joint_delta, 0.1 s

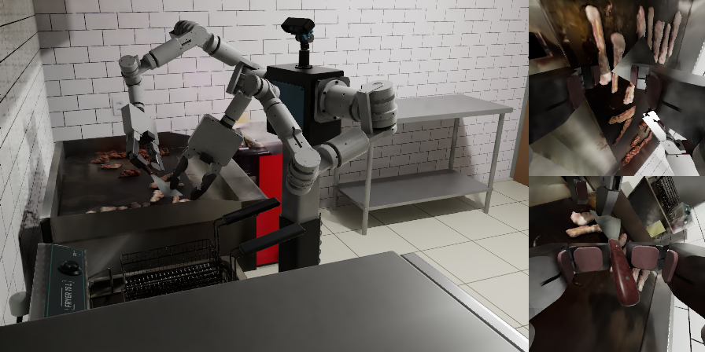R joints 27 92 85 51 -117 -64 29, 669 -50 467, 24 75 -62, 77 24 59, 0. L joints 14 91 -31 -101 -49 104 -144, 585 55 420, 47 -28 -84, 73 -41 55, 71. Torso joints 338. Base. Camera 1295 1545 1069, -55 -77 -34, -81 58 0

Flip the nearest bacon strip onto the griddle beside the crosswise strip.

R541486482576494499526500 L492533505506504495505499
